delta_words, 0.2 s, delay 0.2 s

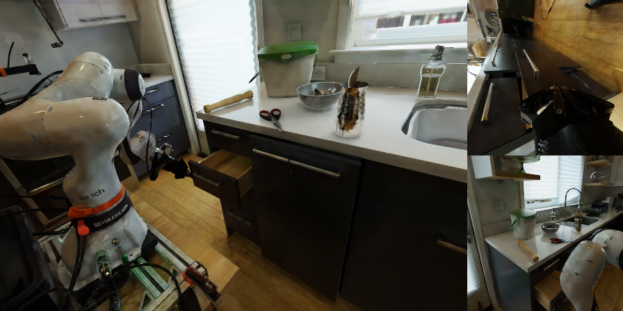R -296 635 935, 84 43 -34, -40 90 14, 0. Camera 368, -7 50 86, 99 13 0

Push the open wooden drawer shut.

R right 41 down 14 away 62 tipaway 1 ccw 8 close 1
